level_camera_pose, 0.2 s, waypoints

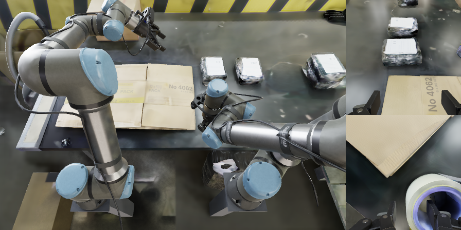R 162 893 467, 0 100 1, 70 0 71, 48. L -48 681 832, 74 68 2, 2 1 -100, 88. Camera 940, -1 86 52, 100 1 0
R540723367500600501570500571048 L488670458574568502502501400088

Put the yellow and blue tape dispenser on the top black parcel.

R540724367500600501571500571048
